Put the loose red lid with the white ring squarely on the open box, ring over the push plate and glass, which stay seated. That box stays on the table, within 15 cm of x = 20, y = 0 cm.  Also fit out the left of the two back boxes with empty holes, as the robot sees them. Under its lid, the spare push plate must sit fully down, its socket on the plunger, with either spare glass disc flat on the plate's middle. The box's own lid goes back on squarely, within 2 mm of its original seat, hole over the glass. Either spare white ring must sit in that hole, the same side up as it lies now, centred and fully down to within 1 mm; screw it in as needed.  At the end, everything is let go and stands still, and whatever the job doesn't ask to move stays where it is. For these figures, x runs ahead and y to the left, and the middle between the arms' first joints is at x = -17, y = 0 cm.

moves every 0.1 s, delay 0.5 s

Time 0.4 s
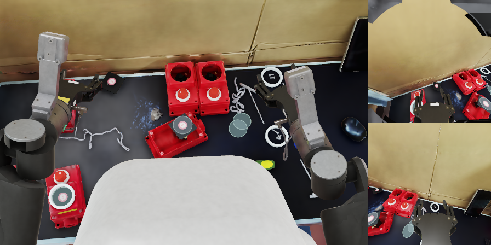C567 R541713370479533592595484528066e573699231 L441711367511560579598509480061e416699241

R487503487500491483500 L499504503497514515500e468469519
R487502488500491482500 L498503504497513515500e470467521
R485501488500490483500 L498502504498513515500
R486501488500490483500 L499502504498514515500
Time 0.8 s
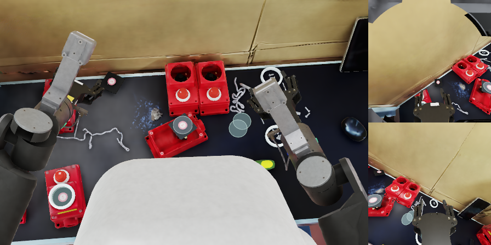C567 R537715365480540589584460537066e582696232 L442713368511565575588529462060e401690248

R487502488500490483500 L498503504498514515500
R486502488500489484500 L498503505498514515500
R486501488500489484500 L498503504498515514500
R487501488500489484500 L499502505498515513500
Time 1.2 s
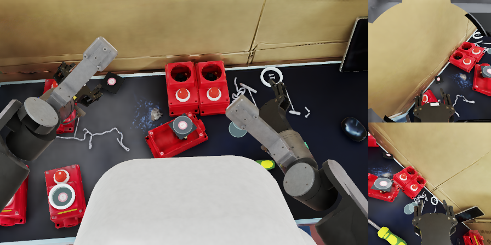C567 R532717360480547586566441547066e591693237 L442715368511570570571544445060e390679256

R486501488500489484500 L497503505497514514500
R486501488499489484500 L498503505498515513500
R485501487498488484500e502495531 L499503505498515512500
R485500488498487485500e499497529 L498504504498515513500
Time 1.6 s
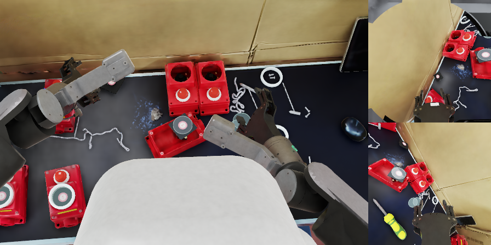C567 R527719355481554582542429557066e599689246 L443717369511574566546555430060e384669263

R484502486497488486500 L499503505498515512500
R485501487497488486500 L501504505498515511500
R484501487496487486500 L501504506498516511500
R484500487495488486500e484505525 L501504505497516511500
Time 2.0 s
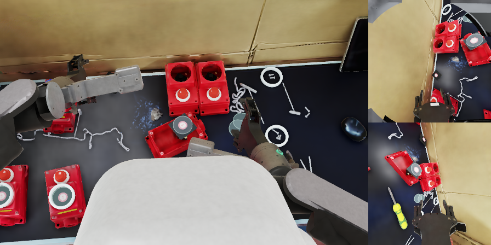C567 R521721348483562576510424564066e603686261 L444720370511579560515558420060e382661270

R481501486495488487500e479510519 L500504506498516511500
R479504482492488489500 L502504506498516511500
R480504482491488489500 L501505505498516510500
R486499490493487487500e476437584 L502504506498517510500
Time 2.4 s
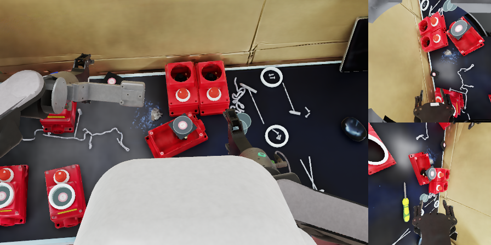C567 R516724342484571569487429570066e602684273 L444722371511582556489557418060e382658274

R485498490492486486500e468447564 L500505505498516510500
R481497491492487489500 L502505506498517509500
R480500489491488491500 L502505505497517509500
R480502486490487492500 L501505506498517509500
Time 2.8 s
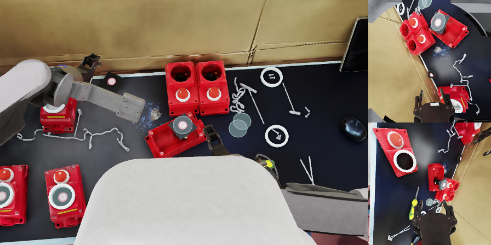C567 R508727333485582555464443574066e596681289 L445724373511586550460550423060e384656279

R480503484490487492500e468482519 L502505506498517509500
R480504483489488493500e469485516 L501506506498517508500
R480503484489487494500 L502505506498517508500
R480504483488487494500 L501506506498517508500
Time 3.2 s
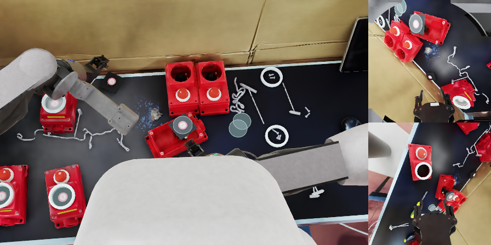C567 R501729325490592538443464574066e586662314 L446727374511589545435540435060e386654283

R480505482488488495500 L503506506498518507500
R487502492494494498500 L501503505499510504500
R492501495496496499500e487488506 L501503505499510504500
R492502491494494498500e485485506 L502505505498516506500
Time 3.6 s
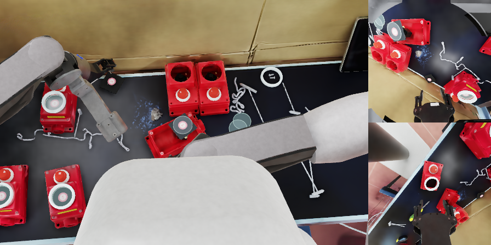C567 R494731317495598519426484566066e574657321 L447730375510592539416529454060e389653288

R495500499498496498500 L502506506498518507500
R498500502 L502505506498518507500
L502506506497518506500
Re495482505 L502506506498518505500
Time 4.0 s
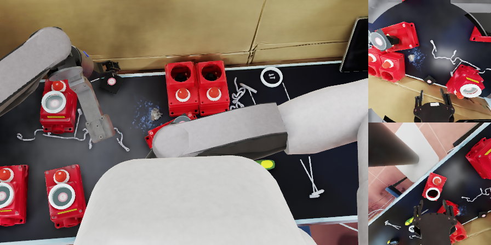C567 R487733311499600504418497557066e566656324 L447732377510593534406520472060e392652293

Re493478506 L502506506498518505500
R501498505 L502506505498517505500
L502503505499510503500
L501503503498510503500
